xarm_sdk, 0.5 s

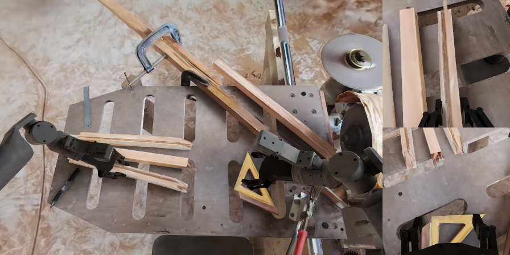R 349 -129 145, 25 62 -74, 92 -38 0, 72. L 371 242 42, -17 -68 -71, -97 23 1, 27. Camera 140 -3 863, 42 4 -91, 2 -100 -4
right.set_servo_cartesian([349.2, -128.7, 144.7, -179.8, -42.1, 67.5])
right.set_gripper_position(850)
left.set_servo_cartesian([371.3, 242.1, 42.2, 179.5, -44.5, -102.9])
left.set_gripper_position(313)

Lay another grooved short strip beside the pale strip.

right.set_servo_cartesian([349.3, -128.7, 144.7, -179.7, -42.2, 67.5])
left.set_servo_cartesian([371.6, 241.3, 34.9, 179.6, -44.7, -103.1])
left.set_gripper_position(0)
